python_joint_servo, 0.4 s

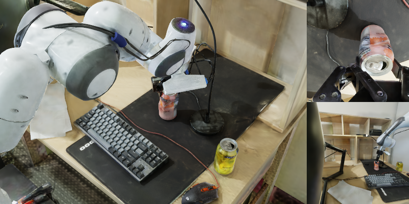R joints -22 38 25 -102 -1 145 -59, 696 37 109, 14 21 -97, -82 57 1, 64. Camera -80 -572 995, 54 48 -69, 66 -75 0
arm.servo_j([-0.385, 0.660, 0.429, -1.774, -0.025, 2.524, -1.032])
arm.gripper.move(0.064)

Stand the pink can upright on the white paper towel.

arm.servo_j([-0.395, 0.631, 0.441, -1.774, -0.017, 2.496, -1.030])
arm.gripper.move(0.063)
